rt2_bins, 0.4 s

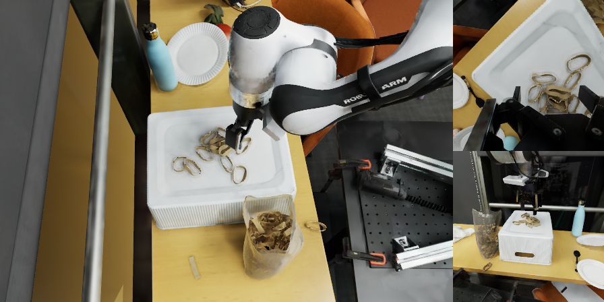R 621 -87 237, -1 0 -100, 51 86 0, 89. Camera 640 332 985, 4 -44 -90, -100 -6 -1

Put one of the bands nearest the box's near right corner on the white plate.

0 129 128 105 128 128 128 64
